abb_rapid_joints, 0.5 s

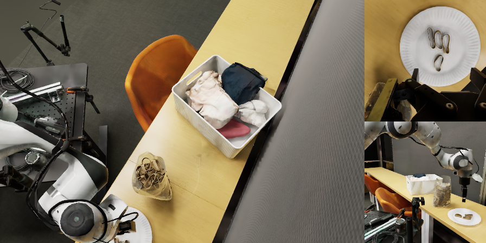R joints -48 45 7 -84 -7 130 -136, 528 -499 136, 1 -3 -100, -99 -13 0, 88. Camera 743 -562 1059, 3 45 -89, 100 -7 0
MoveAbsJ [-48.4,44.8,6.7,-83.9,-7.1,130.3,-136.4], vmax, fine, tool0;
g_MoveTo 88.3;

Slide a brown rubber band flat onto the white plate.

MoveAbsJ [-49.2,44.0,7.6,-84.7,-6.2,128.5,-137.9], vmax, fine, tool0;
